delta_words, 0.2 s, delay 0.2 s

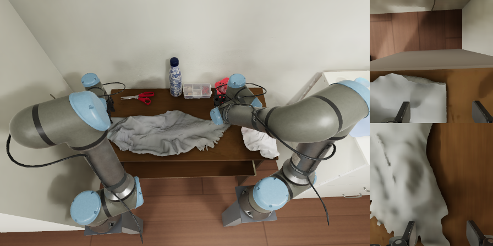R 236 1025 638, 0 100 0, 1 0 100, 63. L -422 1027 645, 1 100 0, 1 0 100, 76. Camera 1048, 0 86 51, 100 0 0

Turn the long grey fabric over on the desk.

R down 1 ccw 1 close 40 L tipaway 0 close 40
